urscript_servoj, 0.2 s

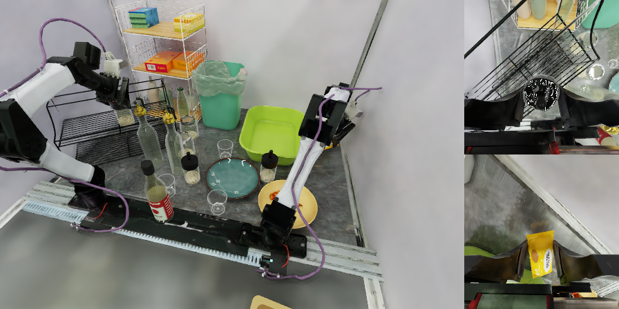R joints -20 140 126 -56 16 27, 492 -498 52, 25 -35 -90, -76 -65 4, 55. L joints 6 64 67 -49 6 7, 295 324 231, 71 -3 -70, -5 -100 0, 61. Camera -359 -259 682, 72 17 -68, 23 -97 0
servoj([-0.3442, 2.4478, 2.2045, -0.9750, 0.2748, 0.4656]) # right
rq_move(86) # right
servoj([0.1050, 1.1172, 1.1719, -0.8487, 0.1059, 0.1298]) # left
rq_move(70) # left

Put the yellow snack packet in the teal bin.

servoj([-0.3405, 2.4248, 2.3025, -1.0084, 0.2826, 0.4646]) # right
rq_move(104) # right
servoj([0.1068, 1.1211, 1.1696, -0.8549, 0.1045, 0.1338]) # left
rq_move(134) # left
